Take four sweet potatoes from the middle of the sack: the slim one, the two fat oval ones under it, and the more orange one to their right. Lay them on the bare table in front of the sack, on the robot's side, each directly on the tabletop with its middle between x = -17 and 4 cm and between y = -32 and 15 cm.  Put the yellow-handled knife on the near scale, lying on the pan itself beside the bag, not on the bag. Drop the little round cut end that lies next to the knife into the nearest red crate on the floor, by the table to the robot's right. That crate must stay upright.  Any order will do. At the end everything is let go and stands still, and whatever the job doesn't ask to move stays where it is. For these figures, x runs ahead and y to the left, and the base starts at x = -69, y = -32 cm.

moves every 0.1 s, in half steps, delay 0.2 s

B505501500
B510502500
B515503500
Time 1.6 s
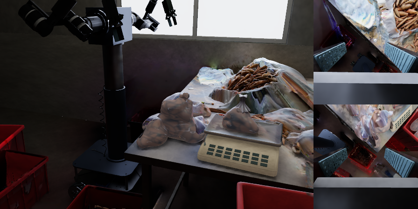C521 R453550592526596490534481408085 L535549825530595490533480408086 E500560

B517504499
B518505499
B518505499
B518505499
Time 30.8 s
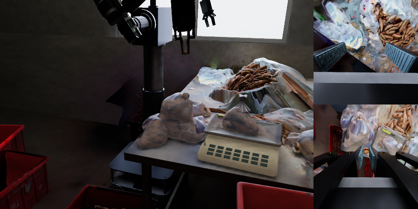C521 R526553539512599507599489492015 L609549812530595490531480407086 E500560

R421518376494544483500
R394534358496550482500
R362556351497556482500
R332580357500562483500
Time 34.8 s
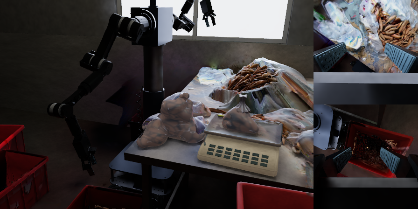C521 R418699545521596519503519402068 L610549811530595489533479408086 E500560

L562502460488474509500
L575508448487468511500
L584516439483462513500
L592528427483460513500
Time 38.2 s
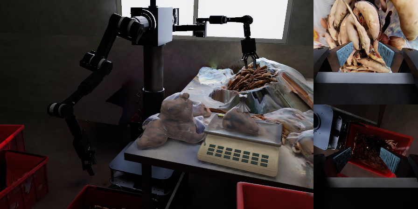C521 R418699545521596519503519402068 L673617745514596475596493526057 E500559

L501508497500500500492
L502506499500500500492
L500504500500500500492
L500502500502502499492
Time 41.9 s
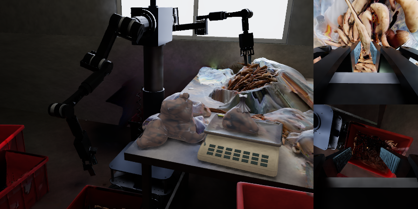C521 R419699545521596519503519402068 L659609737509598480595497530023 E500559

L372556460512492508500
L366554466512492508500
L362550472511494507500
L362546479510494505500
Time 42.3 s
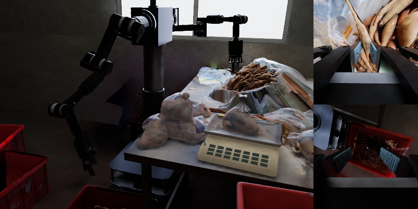C521 R419699545521596519503519402068 L632621729503599490593501538023 E500560

L365540486510492505500
L374532493508492504500
L384526498507494502500
L401520503504496500500
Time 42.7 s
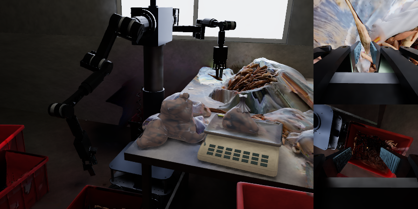C521 R419699545521596519503519402068 L603630725500600497590501545022 E500560

L420514502503498501500
L442510504502498499500
L467506504
L488502502
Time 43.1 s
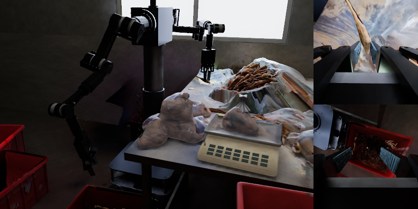C521 R419699545521596519503519402068 L586633726500600500588500548022 E500560

hold
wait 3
L500512500501498502509
L500524500
L500528500
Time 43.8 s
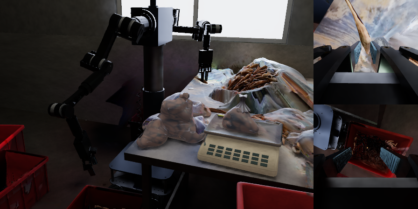C521 R419699545521596519503519402068 L584634726500600500588500548022 E500560

L500528500
L500528500
L500528500
L500528500
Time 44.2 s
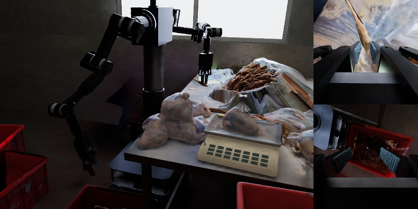C521 R419699545521596519503519402068 L584640727499600500588500548022 E500560

L500528500
L498528501
L498526501
L499528498
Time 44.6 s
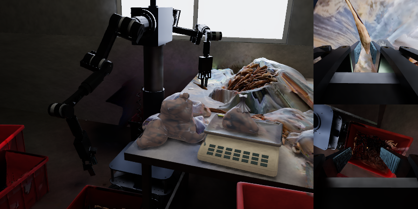C521 R419699545521596519503519402068 L584646727499600501588500548022 E500559

L499528498
L500528500
L500526500
L498526501
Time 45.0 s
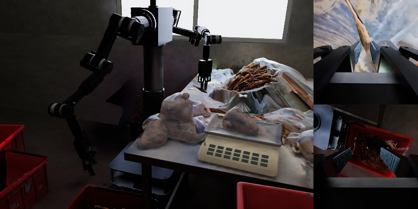C521 R419699545521596519503519402068 L584652727499600501588500548022 E500559

L500528500
L500522500
L500516500
L500516500
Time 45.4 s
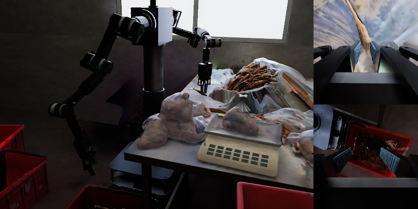C521 R419699545521596519503519402068 L584658727499600501588500548022 E500559

L500514500
L500510500
L499506498502500499516
L500506500502500499516
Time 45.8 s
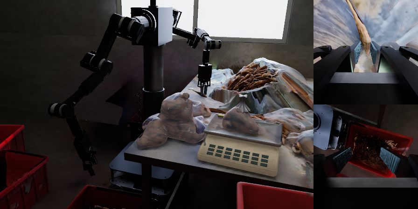C521 R419699545521596519503519402068 L584660727500600501588500548023 E500559

L500502500500500500511
hold
hold
hold
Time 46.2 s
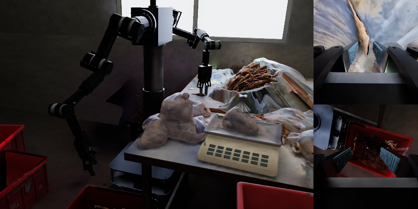C521 R419699545521596519503519402068 L584661727500600501588500548037 E500559

hold
L500488500
L500476500
L500472500
L500474500
L500474500
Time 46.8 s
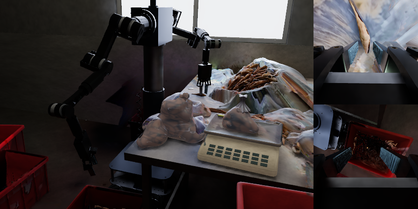C521 R419699545521596519503519402068 L584657726500600501588500548037 E500560

L500472500500500500540
L500472500500500500540
L502472499500500500534
L502472499500500500515
